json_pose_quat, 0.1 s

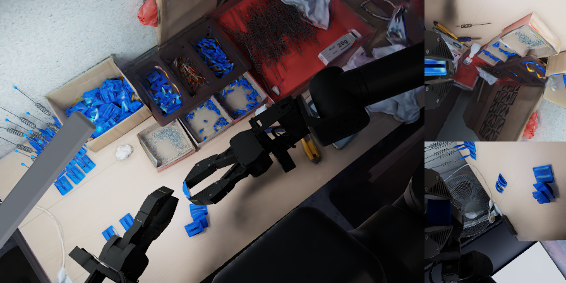R 255 3 196, 12 95 -29, -83 26 50, 39. L 277 51 203, 32 -90 -31, 48 -13 87, 29. Camera 173 17 943, 18 -15 -97, -63 -78 0
{"right": {"position": [0.255, 0.003, 0.196], "rotation": [0.322, -0.348, 0.725, 0.500], "gripper": 0.039}, "left": {"position": [0.277, 0.051, 0.203], "rotation": [0.588, 0.751, 0.300, -0.024], "gripper": 0.029}}

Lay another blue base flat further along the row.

{"right": {"position": [0.260, 0.000, 0.200], "rotation": [0.339, -0.344, 0.702, 0.523], "gripper": 0.035}, "left": {"gripper": 0.030}}
